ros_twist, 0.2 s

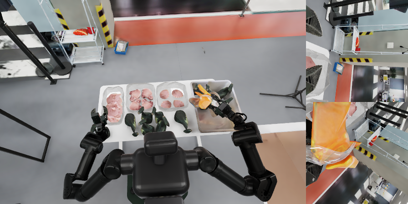R 388 -338 466, 83 43 -35, 55 -67 50, 26. L 455 422 282, 93 25 -27, 26 -97 -1, 57. Camera -132 31 1374, 49 -2 -87, -5 -100 -1

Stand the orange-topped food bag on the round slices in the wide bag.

right_twist: {linear: {x: 0.136, y: 0.197, z: 0.151}, angular: {x: 0.00, y: 0.00, z: 0.00}}
right_gripper: {position: 0.000}
left_twist: {linear: {x: 0.000, y: 0.000, z: 0.000}, angular: {x: 0.00, y: 0.00, z: 0.00}}
left_gripper: {position: 0.058}
